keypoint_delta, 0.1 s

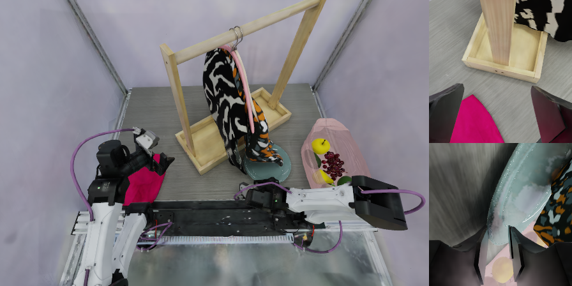R 232 825 269, 4 70 71, -2 -71 70, 26. L -202 618 324, 60 35 72, 75 8 -66, 86. Camera 852, -2 87 50, 100 2 0

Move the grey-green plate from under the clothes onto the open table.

R497500503490500499491507494 L500500500
